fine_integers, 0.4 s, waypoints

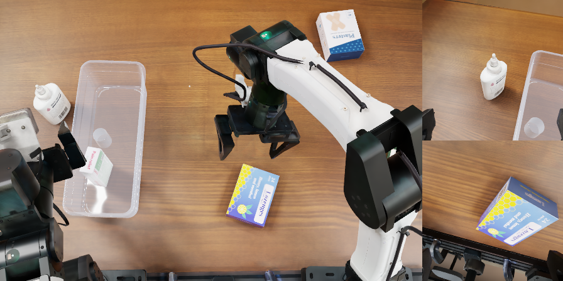R 240 -44 119, -41 17 -90, 9 -97 -23, 94. L 247 318 203, 84 24 -49, 28 -96 0, 95. Camera 6 38 904, 31 -2 -95, -2 -100 1
24006,-4413,11924,-28675,-2047,5991,9403,24702,31832,20336,-25752,-3610,-14975,9482

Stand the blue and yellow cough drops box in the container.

22551,-7466,10752,-28195,4722,9715,9550,24702,31832,20336,-25752,-3610,-14975,9560
